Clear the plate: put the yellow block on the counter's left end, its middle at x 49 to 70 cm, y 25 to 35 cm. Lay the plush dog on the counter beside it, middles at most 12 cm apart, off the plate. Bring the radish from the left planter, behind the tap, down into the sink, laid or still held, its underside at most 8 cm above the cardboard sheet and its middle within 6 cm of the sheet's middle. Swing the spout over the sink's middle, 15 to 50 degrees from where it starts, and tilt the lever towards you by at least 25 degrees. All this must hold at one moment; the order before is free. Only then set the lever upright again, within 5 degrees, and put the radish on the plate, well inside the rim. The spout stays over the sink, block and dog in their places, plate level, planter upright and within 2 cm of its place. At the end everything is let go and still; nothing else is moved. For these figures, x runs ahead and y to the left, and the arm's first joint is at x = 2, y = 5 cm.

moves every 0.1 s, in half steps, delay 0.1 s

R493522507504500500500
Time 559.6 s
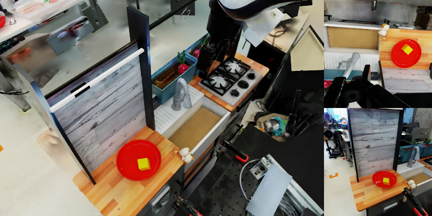C552 R536614370492600496442492419087e607518278

R487544513508502499500
R475584529514502501493
R466616540520502500493
R461638546522504498489
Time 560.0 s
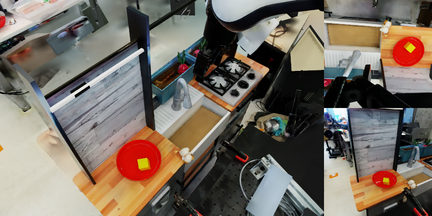C552 R534620372491600500442495419083e605518280

R459650548524504498500
R455652551526504497492
R453650551526504497500
R451650551526506499491
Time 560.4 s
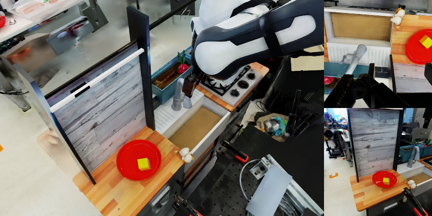C552 R528642379492599512440505420073e595519290

R451648551524506500495
R453646551524504502493
R455642553522504502500
R458634557522504500500
